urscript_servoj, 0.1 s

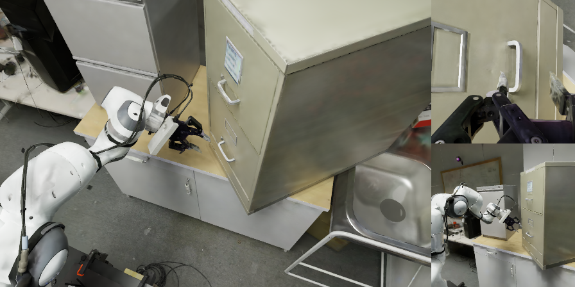R joints -41 11 42 -109 -67 116 -6, 648 -202 272, 24 -75 -62, -52 44 -73, 57. Camera 156 -453 1107, 51 22 -83, 39 -92 -1
servoj([-0.7106, 0.1897, 0.7344, -1.9017, -1.1740, 2.0225, -0.1020])
rq_move(95)

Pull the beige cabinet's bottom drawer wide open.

servoj([-0.7278, 0.2594, 0.7028, -1.8958, -1.2543, 2.0861, -0.0409])
rq_move(171)
